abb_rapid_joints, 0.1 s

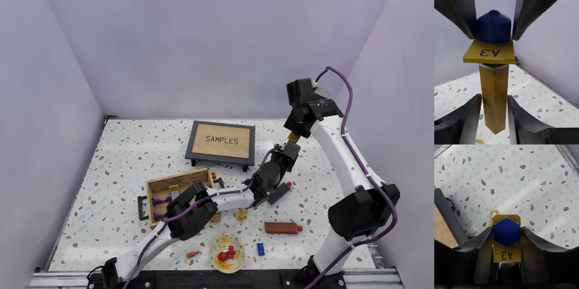R joints 12 102 110 -60 32 37, 435 -285 273, 60 -40 -69, -58 -81 -4, 35. L joints -61 148 112 48 -27 7, 416 -270 192, 82 -54 19, -54 -84 -2, 30. Camera -110 21 871, 62 -2 -78, -2 -100 2
T_ROB_R: MoveAbsJ [12.2,102.1,109.5,-60.3,31.8,37.2], vmax, fine, tool0;
T_ROB_R: g_MoveTo 35.0;
T_ROB_L: MoveAbsJ [-61.2,147.8,112.4,48.0,-27.1,7.3], vmax, fine, tool0;
T_ROB_L: g_MoveTo 29.9;

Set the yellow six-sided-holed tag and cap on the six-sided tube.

T_ROB_R: MoveAbsJ [12.0,102.1,109.3,-60.5,31.2,37.6], vmax, fine, tool0;
T_ROB_R: g_MoveTo 0.5;
T_ROB_L: MoveAbsJ [-61.0,148.0,112.5,48.1,-26.6,6.9], vmax, fine, tool0;
T_ROB_L: g_MoveTo 0.0;
